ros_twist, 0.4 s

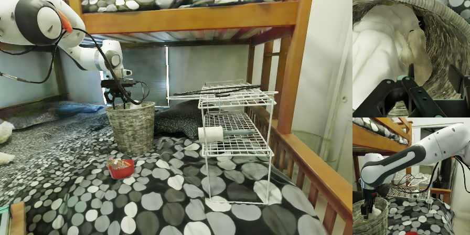R 570 511 250, 7 14 -99, -89 45 0, 52. Camera 217 -492 503, 57 77 -29, 80 -60 -2

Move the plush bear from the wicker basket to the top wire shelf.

twist: {linear: {x: 0.012, y: 0.015, z: -0.124}, angular: {x: -0.06, y: 0.05, z: 0.09}}
gripper: {position: 0.052}
